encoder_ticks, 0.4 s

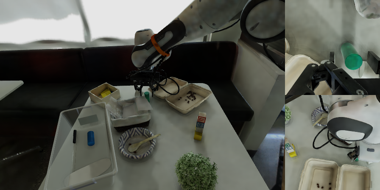R joints 1 54 -8 -75 8 128 50, 740 -63 48, 0 0 -100, 86 51 0, 57. Camera 291 481 544, 54 -61 -57, -78 -63 -7
2058,2663,1955,1198,2140,3505,2612,57

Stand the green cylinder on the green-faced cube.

2058,2663,1955,1198,2140,3505,2611,17
